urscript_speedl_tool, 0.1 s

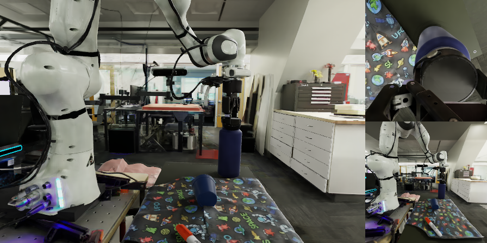R 196 95 829, 0 100 0, 54 0 84, 71. Camera 318, 0 12 99, 100 -2 0

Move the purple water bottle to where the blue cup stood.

speedl(in_tool([-0.086, -0.099, -0.070, 0.00, -0.03, 0.37]), a=5)
rq_move(168)
